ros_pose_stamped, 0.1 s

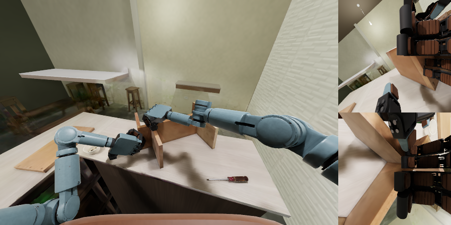R 539 101 175, 0 2 -100, -85 -53 -1, 0, tips -73 -89 89, -67 -95 101, -41 -92 86, -14 -82 62, 5 -92 53. L 510 227 121, 94 34 -5, 31 -91 -25, 85, tips -77 66 113, -93 163 114, -70 177 111, -12 82 60, 8 92 53. Base. Camera 50 1 561, 86 0 -50, 0 -100 0
right_pose: {position: {x: 0.5390, y: 0.1013, z: 0.1751}, orientation: {x: -0.875, y: 0.485, z: 0.002, w: 0.008}}
right_gripper: {position: 0.0000}
right_thumb: {thumb_x: -0.0726, thumb_y: -0.0893, thumb_z: 0.0889}
right_index: {index_x: -0.0675, index_y: -0.0954, index_z: 0.1007}
right_middle: {middle_x: -0.0408, middle_y: -0.0918, middle_z: 0.0864}
right_ring: {ring_x: -0.0141, ring_y: -0.0817, ring_z: 0.0621}
right_little: {little_x: 0.0055, little_y: -0.0920, little_z: 0.0534}
left_pose: {position: {x: 0.5101, y: 0.2268, z: 0.1212}, orientation: {x: -0.725, y: -0.031, z: -0.657, w: 0.204}}
left_gripper: {position: 0.0854}
left_thumb: {thumb_x: -0.0766, thumb_y: 0.0664, thumb_z: 0.1132}
left_index: {index_x: -0.0929, index_y: 0.1626, index_z: 0.1141}
left_middle: {middle_x: -0.0703, middle_y: 0.1775, middle_z: 0.1108}
left_ring: {ring_x: -0.0121, ring_y: 0.0820, ring_z: 0.0597}
left_little: {little_x: 0.0083, little_y: 0.0916, little_z: 0.0531}
base: {forward: 0.0000, left: 0.0000, turn_left: 0.000}

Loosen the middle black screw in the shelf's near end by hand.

right_pose: {position: {x: 0.5388, y: 0.1016, z: 0.1752}, orientation: {x: -0.875, y: 0.485, z: 0.002, w: 0.008}}
right_thumb: {thumb_x: -0.0722, thumb_y: -0.0888, thumb_z: 0.0895}
right_index: {index_x: -0.0678, index_y: -0.0962, index_z: 0.1013}
right_middle: {middle_x: -0.0408, middle_y: -0.0916, middle_z: 0.0862}
right_ring: {ring_x: -0.0141, ring_y: -0.0814, ring_z: 0.0616}
right_little: {little_x: 0.0055, little_y: -0.0918, little_z: 0.0527}
left_pose: {position: {x: 0.5096, y: 0.2278, z: 0.1200}, orientation: {x: -0.723, y: -0.039, z: -0.660, w: 0.197}}
left_gripper: {position: 0.0834}
left_thumb: {thumb_x: -0.0765, thumb_y: 0.0667, thumb_z: 0.1131}
left_index: {index_x: -0.0931, index_y: 0.1631, index_z: 0.1140}
left_middle: {middle_x: -0.0705, middle_y: 0.1780, middle_z: 0.1106}
left_ring: {ring_x: -0.0121, ring_y: 0.0821, ring_z: 0.0600}
left_little: {little_x: 0.0083, little_y: 0.0915, little_z: 0.0528}
base: {forward: 0.0000, left: 0.0000, turn_left: -0.001}
